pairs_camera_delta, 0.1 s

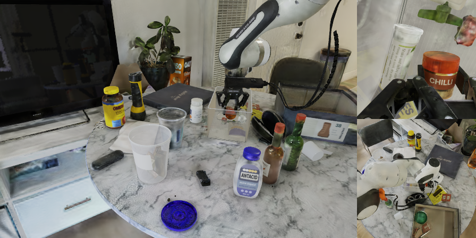R 223 -29 1010, -3 89 45, -100 -1 -5, 44. Camera 458, 0 -89 -45

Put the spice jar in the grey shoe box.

position x=+5 y=-25 z=-22 rotation rx=+0.1 ry=+0.1 rz=-0.2 grip=-41
